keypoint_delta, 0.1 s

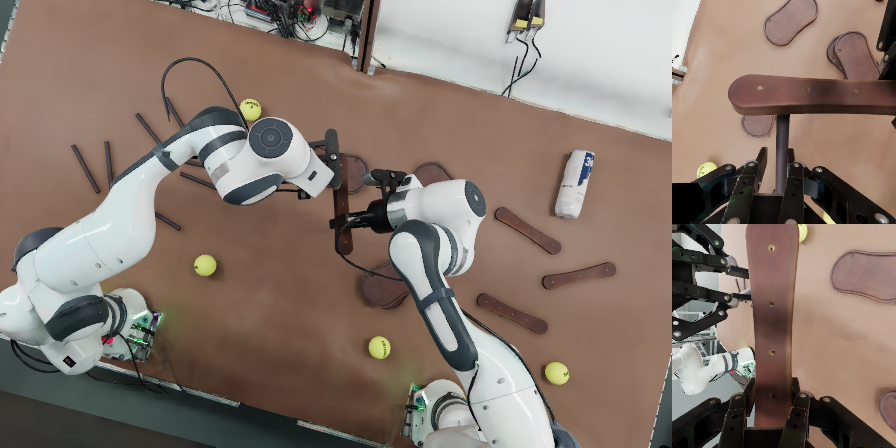R 18 1030 58, -68 72 -9, 72 69 8, 40. L -61 1042 175, 12 99 0, 8 -1 -100, 24. Camera 1436, 1 100 6, 100 -1 0

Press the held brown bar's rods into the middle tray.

R499500502529529505472474499 L502499501501501479498501520
